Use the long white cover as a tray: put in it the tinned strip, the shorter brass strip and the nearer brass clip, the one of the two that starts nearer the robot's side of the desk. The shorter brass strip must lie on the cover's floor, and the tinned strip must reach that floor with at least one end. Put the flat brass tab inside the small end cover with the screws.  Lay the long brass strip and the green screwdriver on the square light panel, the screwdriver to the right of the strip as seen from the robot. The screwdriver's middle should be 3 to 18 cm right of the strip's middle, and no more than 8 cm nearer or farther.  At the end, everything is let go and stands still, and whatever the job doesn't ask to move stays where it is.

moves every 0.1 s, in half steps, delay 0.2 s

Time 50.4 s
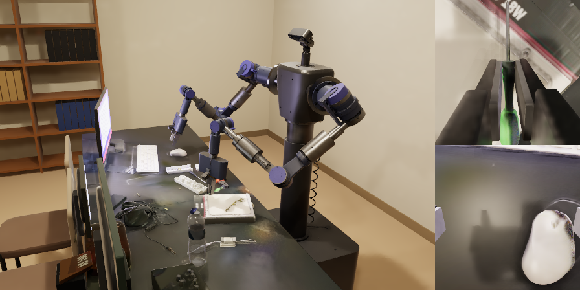C520 R431698797464593490472500596090e507681849 L497707645491599494433498574009e566667609

L510524495
L503518499
L501510498
L501504498
L500502500500502500514
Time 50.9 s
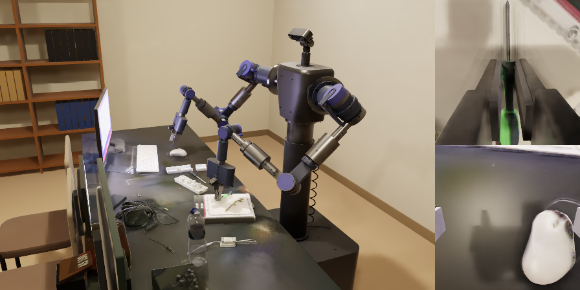C520 R431698797464593490472500596090e507681849 L501712644492599494434499575009e572672605

L500500500500502500510
hold
hold
hold
hold
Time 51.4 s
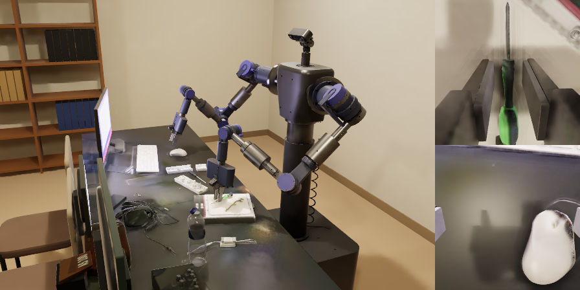C520 R431698797464593490472500596090e507681849 L501713644492599494435499576019e572671605

L500492500
L500484500
L487464500499506502500
L477446500499514504500
L443454498494534511500
L413468498489550517500
L393482496490560522505
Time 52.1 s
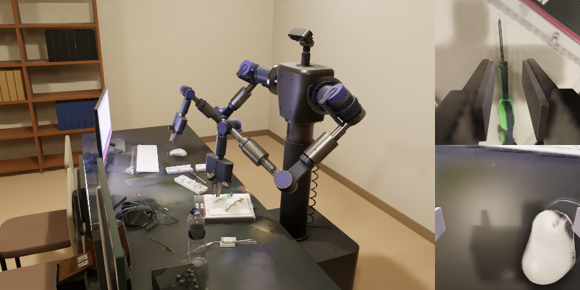C520 R431698797464593490472500596090e507681849 L495704644487599493447499585019e568667603

L382494496493566523505
L381498494497566525500
L381498494498568527500e496482471
L380502496503568527500e498484478
L383508499506566524500
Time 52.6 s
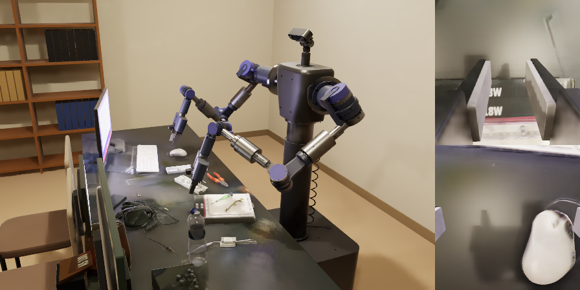C520 R431698797464593490472500596090e507681849 L464702644462592504509500600024e562658596

L400522499509556521500
L418536497509544516500
L449536500505526508500
L478538501506510502500
L491530501
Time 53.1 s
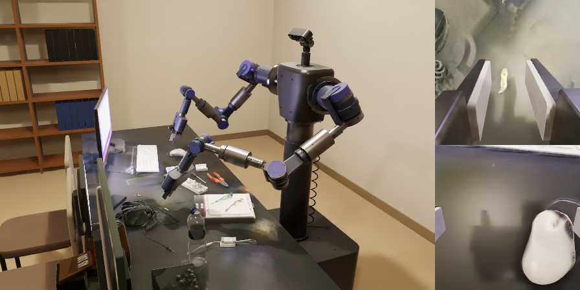C520 R431698797464593490472500596090e507681849 L440709642455585529553500585024e559654594

L499522502
L502512501
L500506500
hold
hold
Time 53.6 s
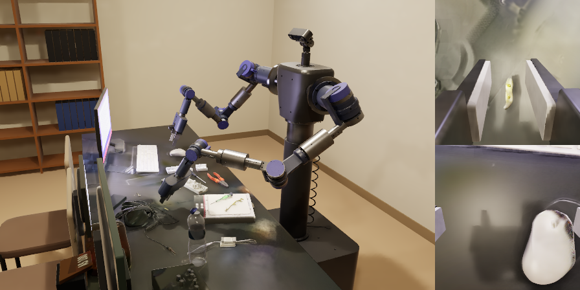C520 R431698797464593490472500596090e507681849 L439713643455584531555499583024e559654595

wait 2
L502508501500502500500
L503516503499504502500
L503526503
L501532503498502499500
L502522501
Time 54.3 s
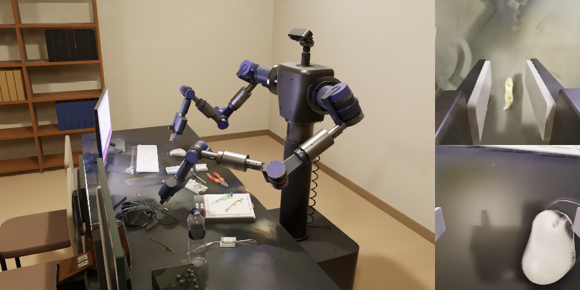C520 R431698797464593490472500596090e507681849 L439716643454583532557500582024e559655596

L502510501
L500504500
hold
hold
hold
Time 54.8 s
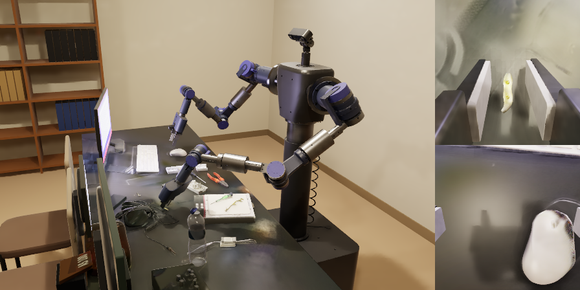C520 R431698797464593490472500596090e507681849 L439720643455584531557500582024e560656597

L500502500
L500504500
hold
L500504500
hold
L500504500
hold
L500504500
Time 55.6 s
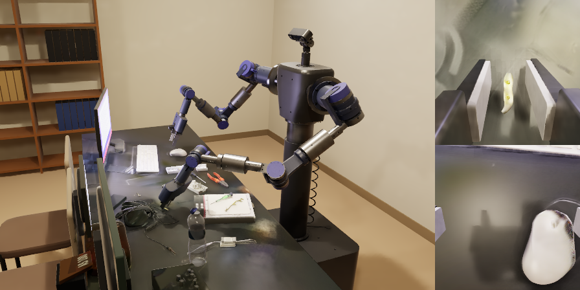C520 R431698797464593490472500596090e507681849 L439720643455584531557500582024e560656597

hold
L500504500
L500504500
L500502500
hold
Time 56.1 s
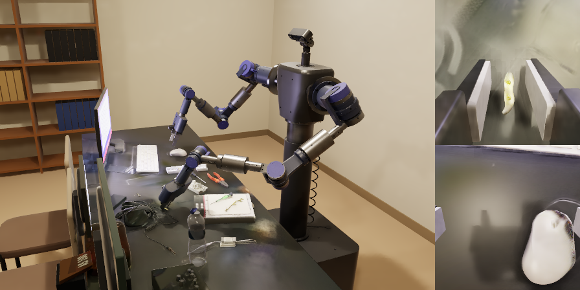C520 R431698797464593490472500596090e507681849 L439721643455584531557500582024e560656597

L500500500
L501498498
L503496499
hold
L500502500
hold
hold
hold
hold
hold
L500502500
L500504500
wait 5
L500500500
L500500500500500500484
L500500500500500500484
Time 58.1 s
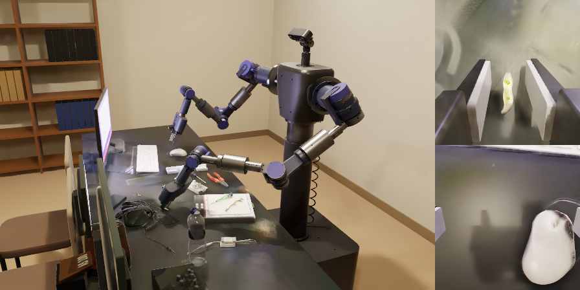C520 R431698797464593490472500596090e507681849 L439721643455584531557500582024e560656597

hold
hold
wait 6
L500490500
L500482500
L503460514
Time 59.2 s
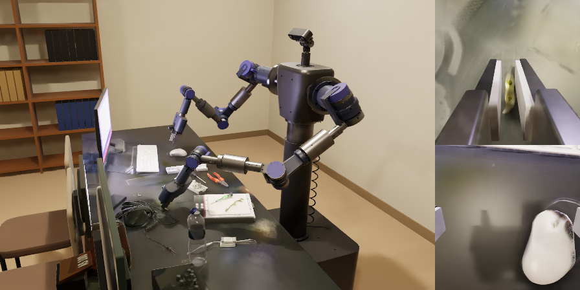C520 R431698797464593490472500596090e507681849 L439721644455584531558500582009e559656597

L506442524500504500500
L515448557500510500500
L527460587500514500500
L534480609500516500500
L536494622500518500500
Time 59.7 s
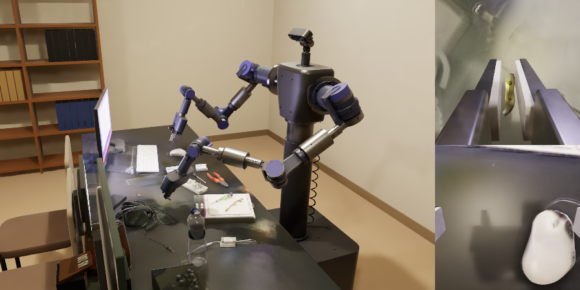C520 R431698797464593490472500596090e507681849 L443709655458584534563500578009e558655599

L538500627500520500500
L539500625500518500500e496518563
L540500628502518501500e496518567
L540498632502520501500
L540498626500520500500
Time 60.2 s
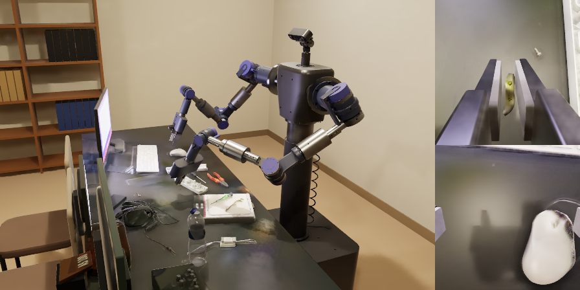C520 R431698797464593490472500596090e507681849 L453708688464584541575500567009e556657613

L540498628500520500500
L538500627500518500500
L540498628500518500500
L539496630500520500500
L539496630502520501500
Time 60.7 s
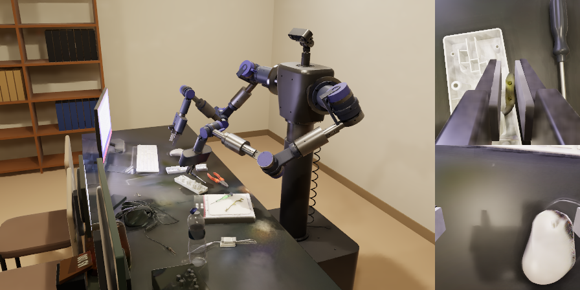C520 R431698797464593490472500596090e507681849 L465709723472584546585500552009e554656631

L540498626502518501500
L540498626500518500500
L532500608500516500500e490456573
L527504589500514500500e491456559
L516512553499508502500
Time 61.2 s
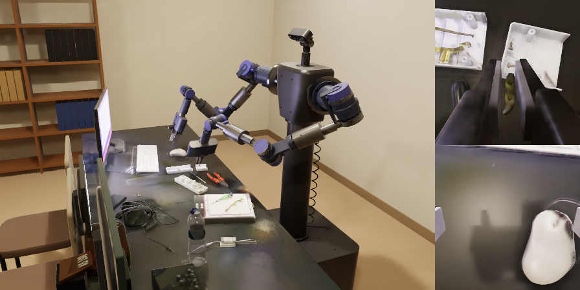C520 R431698797464593490472500596090e507681849 L475709756481584552593499536009e552650651

L507514526
L503514510
L499512502
L500506500e488484493
L500502500e486482491
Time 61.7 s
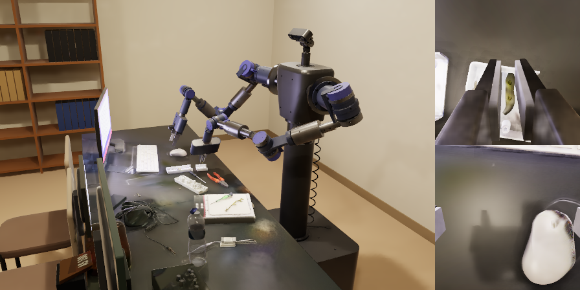C520 R431698797464593490472500596090e507681849 L477713763482584552594500533009e551644658

hold
hold
hold
hold
L503506499500502500500
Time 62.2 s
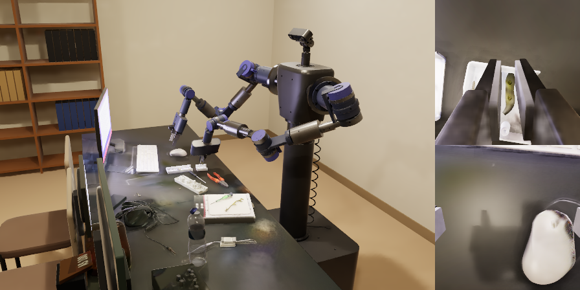C520 R431698797464593490472500596090e507681849 L477713763482584551594500533009e550643657

L503510499
L503514499501502498500
L503518499e495490502
L500514500e492486499
L500508500
L498502499500502500510
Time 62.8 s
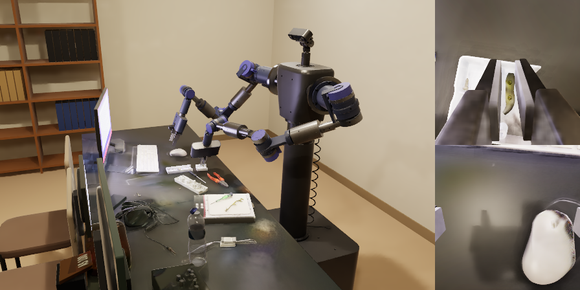C520 R431698797464593490472500596090e507681849 L478717763484584552595499532009e550642657

L500500500500502500510
hold
Le493492495
Le493492495
hold
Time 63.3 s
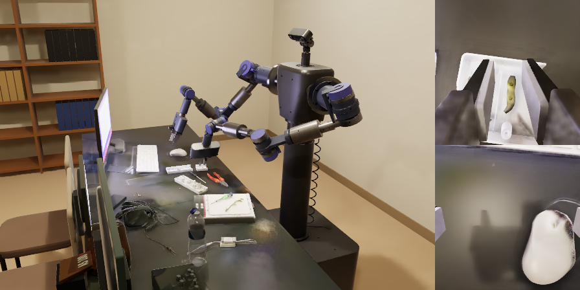C520 R431698797464593490472500596090e507681849 L478717763484584552595499531019e549641657

hold
hold
hold
hold
hold
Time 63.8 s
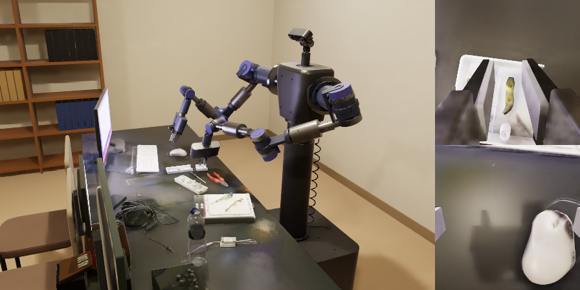C520 R431698797464593490472500596090e507681849 L478717763484584552595499531019e548640657

hold
L502492501
L500484500
L500454500
L501428498
L505422476
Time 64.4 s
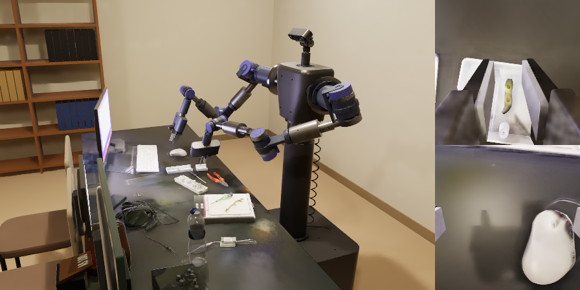C520 R431698797464593490472500596090e507681849 L478713763484584552595499531019e547639653

L509426454e469468424
L514450428499500502540e475484401
L518474406499500502540
L519492422500500500540
L512500440500498500532
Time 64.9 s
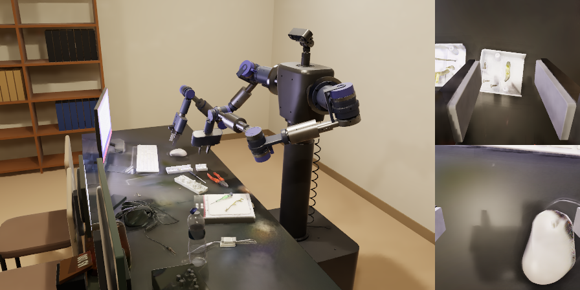C520 R431698797464593490472500596090e507681849 L481696749483584552595500531059e541634637

L506502466500500500517
L502500490
hold
hold
hold
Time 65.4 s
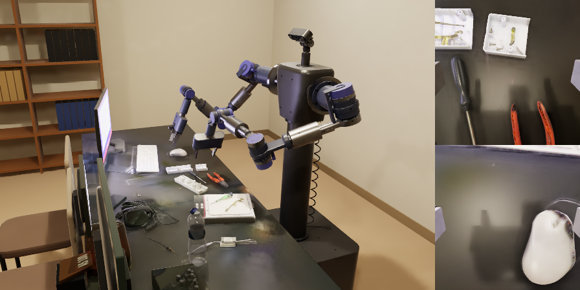C520 R431698797464593490472500596090e507681849 L483696741483584552595500531090e542636625

hold
hold
hold
hold
hold
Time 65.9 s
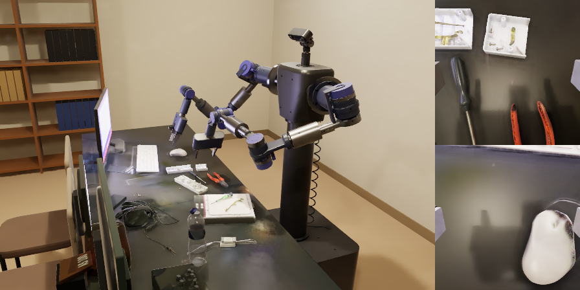C520 R431698797464593490472500596090e507681849 L483696741483584552595500531090e542636625

hold
hold
hold
hold
hold
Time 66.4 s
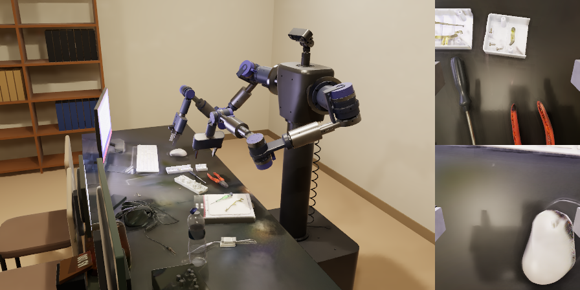C520 R431698797464593490472500596090e507681849 L483696741483584552595500531090e542636625

done
